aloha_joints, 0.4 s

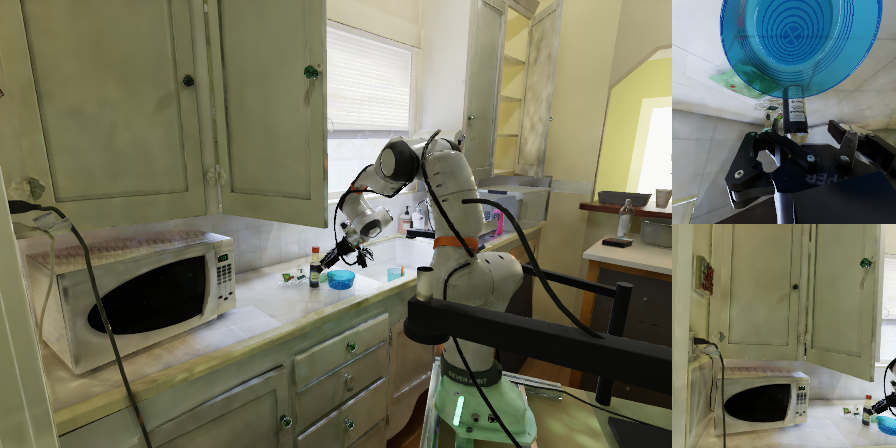R joints -41 22 -4 -114 75 131 -120, 562 -372 87, 72 28 -64, -34 94 3, 88. Camera 8 795 549, 37 -90 -21, -93 -38 0
[-0.713, 0.385, -0.077, -1.989, 1.317, 2.287, -2.101, 1.00]

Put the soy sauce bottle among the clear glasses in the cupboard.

[-0.703, 0.419, -0.072, -1.956, 1.332, 2.322, -2.114, 1.00]
